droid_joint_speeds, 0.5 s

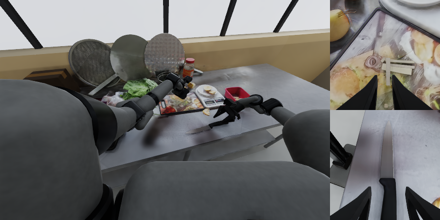R joints -7 62 -6 -98 20 -17 -96, 433 -241 60, -25 74 -63, 95 31 0, 45. L joints -39 -2 -35 -68 17 53 -17, 652 -80 56, 44 -46 -77, -72 -69 1, 19. Torso joints 635. Base. Camera 64 60 523, 69 0 -72, -1 -100 0

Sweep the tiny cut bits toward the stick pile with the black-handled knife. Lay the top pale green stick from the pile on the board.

[-0.16, 0.02, -0.32, 0.18, 0.00, -0.16, 0.15, 0.48, 0.01, -0.03, 0.00, 0.07, -0.04, -0.07, -0.01, 0.78, 0.000, 0.000, 0.000, 0.000]
